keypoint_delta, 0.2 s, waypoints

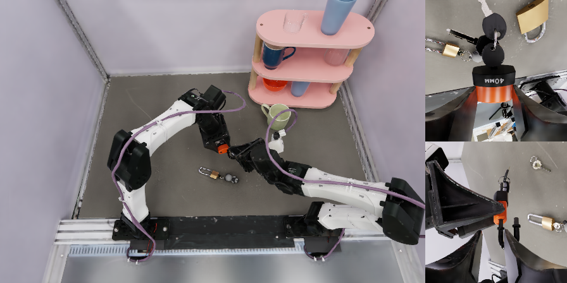R 47 794 397, -41 46 79, 39 87 -31, 28. L 4 825 432, 34 94 3, 91 -34 23, 43. Camera 975, -3 88 48, 100 4 0

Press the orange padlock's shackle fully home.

R490511494493509494502513490 L499501501462515489539486508
